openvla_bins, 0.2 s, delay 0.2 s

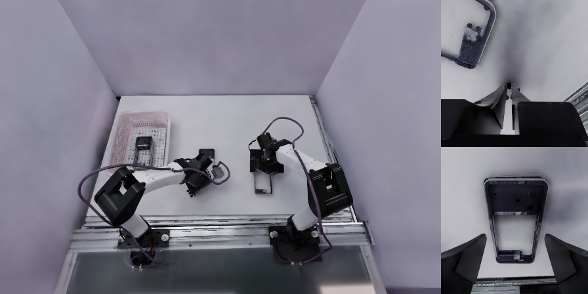R 199 114 1008, 1 28 96, 100 4 -2, 91. L -104 194 989, 23 40 89, 50 73 -46, 9. Camera 961, 1 -52 -85

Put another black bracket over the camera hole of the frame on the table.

128 128 128 128 128 128 255 133 113 128 128 120 114 0
